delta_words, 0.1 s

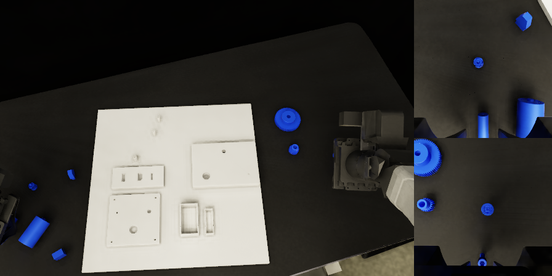R 292 737 250, 2 91 41, 100 0 -5, 32. L -432 756 159, 16 92 36, 92 0 -40, 44. Camera 777, 0 90 44, 100 0 0

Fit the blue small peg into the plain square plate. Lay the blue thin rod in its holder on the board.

R down 9 tipnear 1 L right 2 down 3 near 2 tipaway 0 close 1
